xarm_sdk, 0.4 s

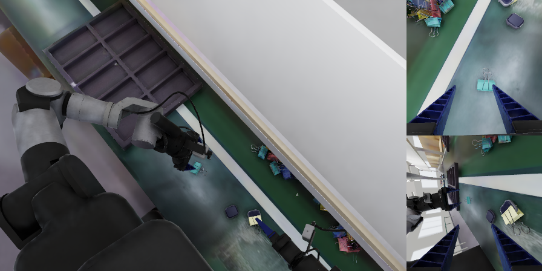R 306 -128 108, 8 90 -44, 7 -44 -89, 63. L 296 169 60, 27 -48 -83, -90 -44 -4, 74. Camera 183 8 1015, 18 22 -96, 76 -65 0
right.set_servo_cartesian([305.9, -128.1, 108.0, -116.1, -5.6, -2.4])
right.set_gripper_position(517)
left.set_servo_cartesian([296.3, 168.7, 59.5, -177.4, -33.7, -65.1])
left.set_gripper_position(605)

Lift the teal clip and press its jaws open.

right.set_servo_cartesian([296.6, -122.9, 107.6, -112.8, -2.2, -0.9])
right.set_gripper_position(466)
left.set_servo_cartesian([282.4, 163.3, 55.6, -179.0, -31.4, -67.4])
left.set_gripper_position(595)
